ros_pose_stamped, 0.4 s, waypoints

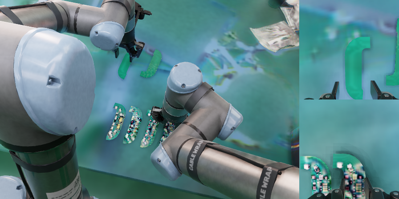R 335 -34 22, 0 0 -100, -8 -100 0, 33. L 541 171 58, 0 0 -100, -12 -99 0, 51. Camera -2 3 861, 44 5 -89, 20 -98 4
right_pose: {position: {x: 0.3346, y: -0.0336, z: 0.0222}, orientation: {x: 0.999, y: -0.042, z: 0.000, w: 0.001}}
right_gripper: {position: 0.0326}
left_pose: {position: {x: 0.5412, y: 0.1707, z: 0.0578}, orientation: {x: -0.998, y: 0.060, z: 0.001, w: 0.000}}
left_gripper: {position: 0.0509}

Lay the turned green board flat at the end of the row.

right_pose: {position: {x: 0.3343, y: -0.0350, z: 0.0141}, orientation: {x: 0.999, y: -0.037, z: 0.000, w: 0.001}}
right_gripper: {position: 0.0174}
left_pose: {position: {x: 0.5404, y: 0.1714, z: 0.0196}, orientation: {x: -0.998, y: 0.060, z: 0.001, w: 0.000}}
left_gripper: {position: 0.0389}
